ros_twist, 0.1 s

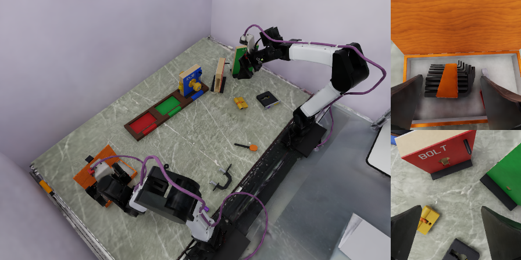R 350 -334 132, 73 20 -65, 19 -98 -8, 90. L 428 415 28, 88 3 -47, 5 -100 2, 87. Camera -47 446 939, 36 -41 -84, -75 -67 0

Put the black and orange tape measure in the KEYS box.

right_twist: {linear: {x: -0.075, y: -0.018, z: -0.030}, angular: {x: -0.01, y: 0.13, z: -0.27}}
right_gripper: {position: 0.090}
left_twist: {linear: {x: -0.039, y: -0.040, z: 0.055}, angular: {x: -0.08, y: 0.07, z: -0.03}}
left_gripper: {position: 0.087}
